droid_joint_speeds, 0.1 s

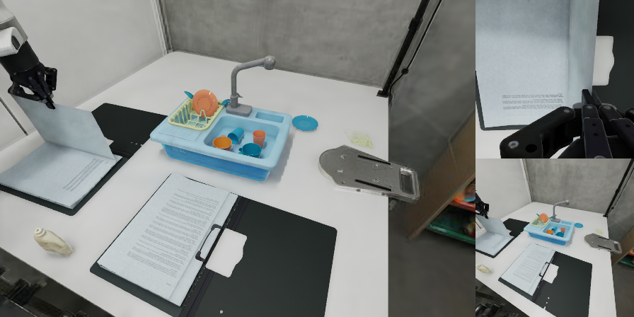R joints 61 42 -33 -101 30 138 102, 578 351 195, 8 1 -100, 100 5 8, 2. Camera 223 -369 559, 67 29 -69, 39 -92 0

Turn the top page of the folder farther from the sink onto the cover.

[-0.33, 0.42, 0.09, 0.75, -0.02, -0.32, 0.04, 1.00]
